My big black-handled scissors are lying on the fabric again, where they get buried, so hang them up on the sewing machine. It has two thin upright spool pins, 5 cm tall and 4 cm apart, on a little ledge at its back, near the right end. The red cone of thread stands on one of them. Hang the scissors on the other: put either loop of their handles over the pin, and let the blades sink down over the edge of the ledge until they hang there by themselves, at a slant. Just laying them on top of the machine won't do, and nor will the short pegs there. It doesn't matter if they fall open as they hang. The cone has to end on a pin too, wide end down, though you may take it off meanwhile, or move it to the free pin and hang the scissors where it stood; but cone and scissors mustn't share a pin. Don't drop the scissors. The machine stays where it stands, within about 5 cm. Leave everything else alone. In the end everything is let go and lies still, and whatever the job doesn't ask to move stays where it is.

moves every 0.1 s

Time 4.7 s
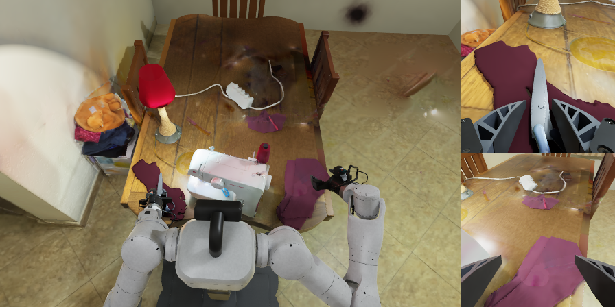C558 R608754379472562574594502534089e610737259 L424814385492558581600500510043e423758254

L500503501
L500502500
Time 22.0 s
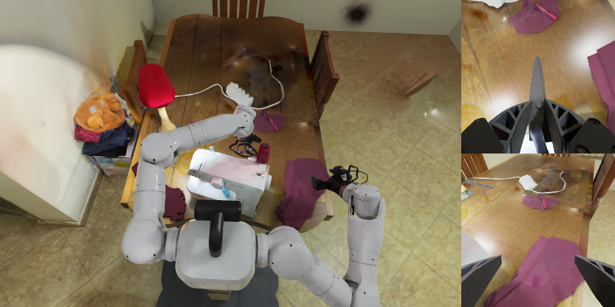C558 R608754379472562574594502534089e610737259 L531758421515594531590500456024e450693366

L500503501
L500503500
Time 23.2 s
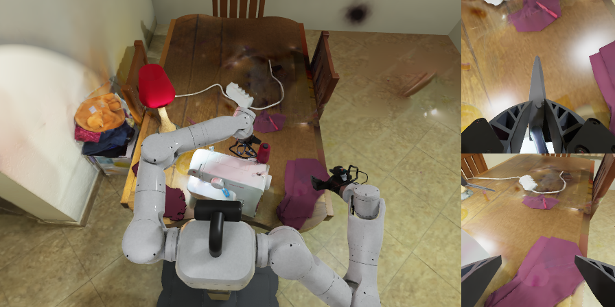C558 R608754379472562574594502534089e610737259 L531761422515594531590500456024e450695366

L500502500
L500502500
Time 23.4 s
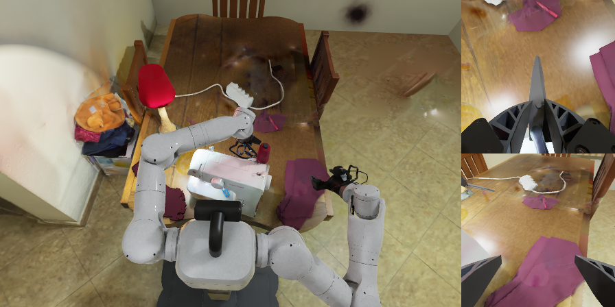C558 R608754379472562574594502534089e610737259 L531761422515594531590500456024e450695366

L501502500
L501502500
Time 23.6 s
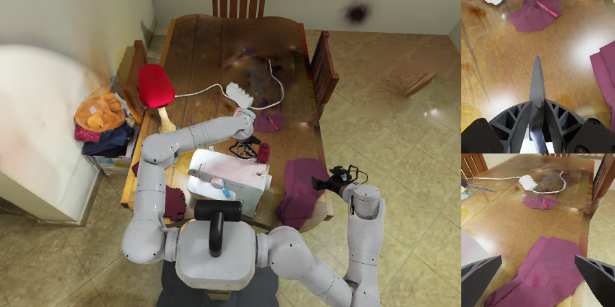C558 R608754379472562574594502534089e610737259 L531762422515594531590500456024e450695366

L501503501
L500503501
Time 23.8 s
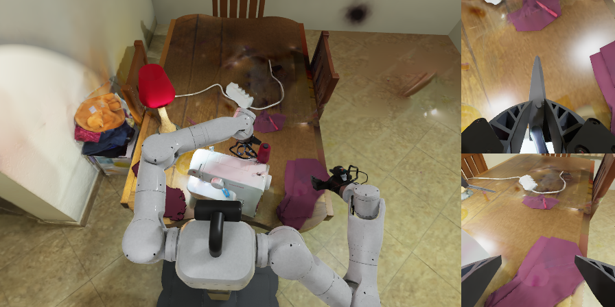C558 R608754379472562574594502534089e610737259 L531762422515594531590500456024e451695366

L500503500
L500503500
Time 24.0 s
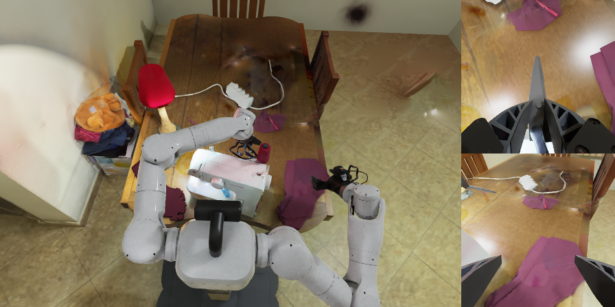C558 R608754379472562574594502534089e610737259 L531763422515594531590500456024e451696366

L500503501
hold
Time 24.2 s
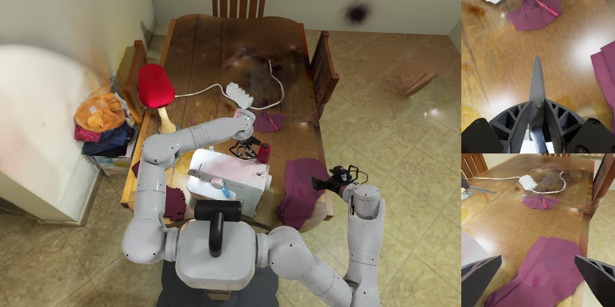C558 R608754379472562574594502534089e610737259 L531763422515594531590500456024e451696366

L500501501
L501502501
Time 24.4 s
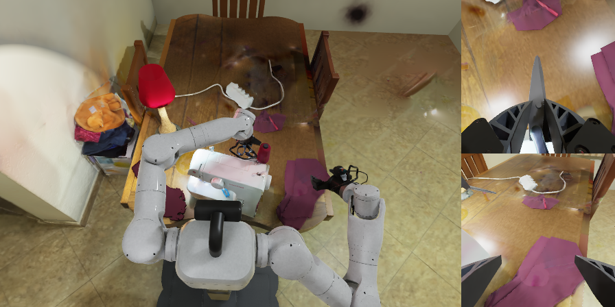C558 R608754379472562574594502534089e610737259 L531763422515594531590500456024e451696366

L501503501
L500503501
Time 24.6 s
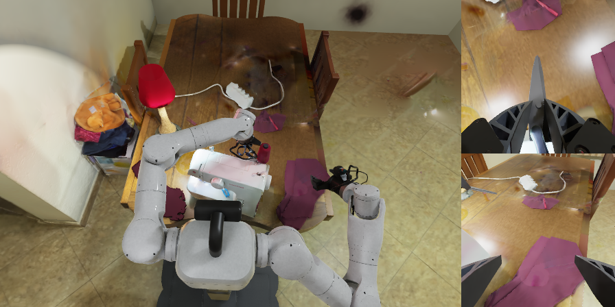C558 R608754379472562574594502534089e610737259 L531764422516594531590499456024e451696366

L500502501
L500502501
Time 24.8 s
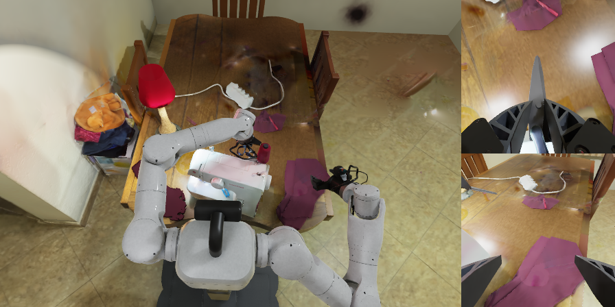C558 R608754379472562574594502534089e610737259 L531764423516594531590499456024e451697366

L500503501
L500503500
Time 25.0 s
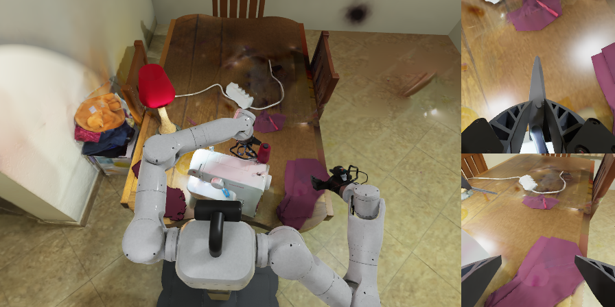C558 R608754379472562574594502534089e610737259 L531764423516594531590499456024e451697366

L500503500
L500500500
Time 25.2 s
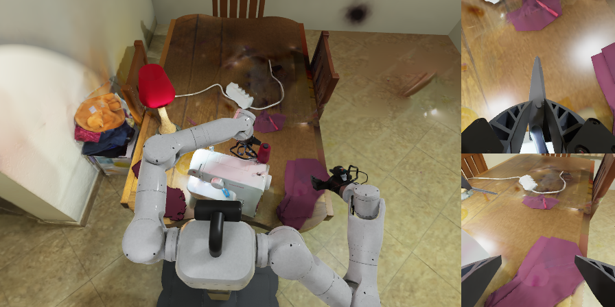C558 R608754379472562574594502534089e610737259 L532765423516594531590499456024e451697366

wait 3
L500501500
L500502500
L500502500
L500503500
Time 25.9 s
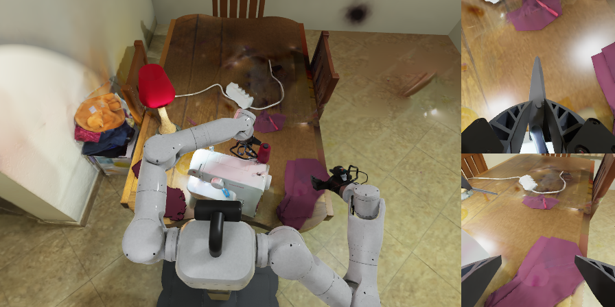C558 R608754379472562574594502534089e610737259 L532765423516594531590499456024e452697366

L500504500
L500504500
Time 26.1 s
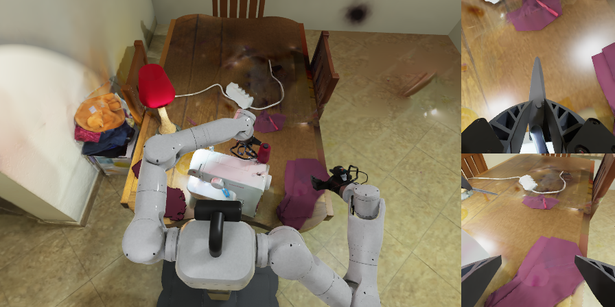C558 R608754379472562574594502534089e610737259 L532765423516594531590500456024e452697366

L500505500
L500505500
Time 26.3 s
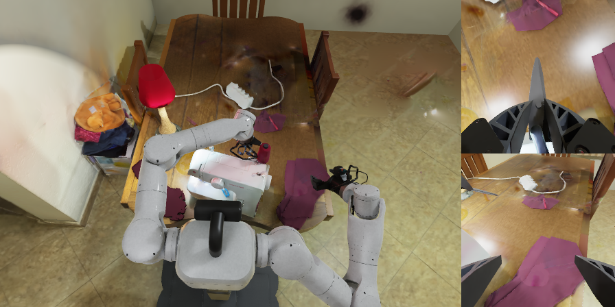C558 R608754379472562574594502534089e610737259 L532765423516594531590500456025e452697366

L500504500
L500504500
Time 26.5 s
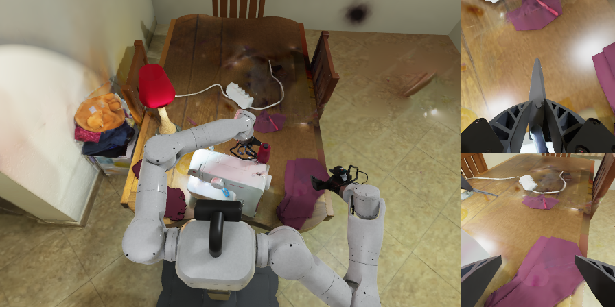C558 R608754379472562574594502534089e610737259 L532766423516594531590500456025e452697366

L500500500
hold
hold
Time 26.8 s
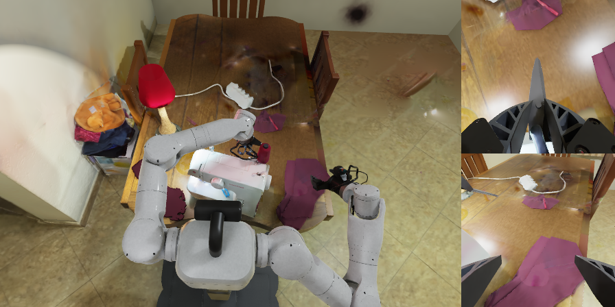C558 R608754379472562574594502534089e610737259 L532766423516594531590499456025e452697366

hold
L500500500500500500522
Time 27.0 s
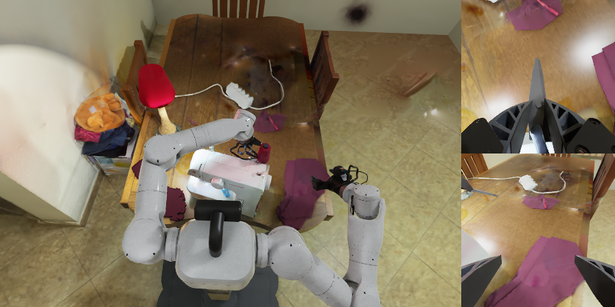C558 R608754379472562574594502534089e610737259 L532766423516594531590499456026e452697366

L500500500500500500522
L500500500500500500518
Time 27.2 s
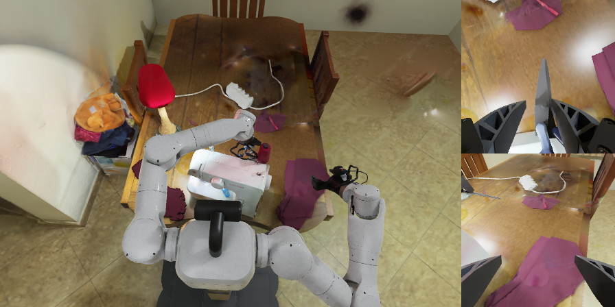C558 R608754379472562574594502534089e610737259 L532766423516594531590499456044e452697366

hold
hold
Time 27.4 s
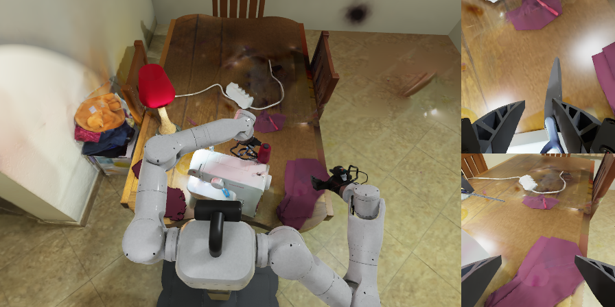C558 R608754379472562574594502534089e610737259 L532766423516594531590499456045e452697366

hold
hold
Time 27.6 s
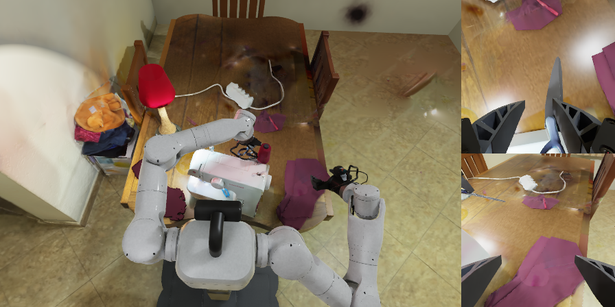C558 R608754379472562574594502534089e610737259 L532766423516594531590499456045e452697366

L496487499
L492473497
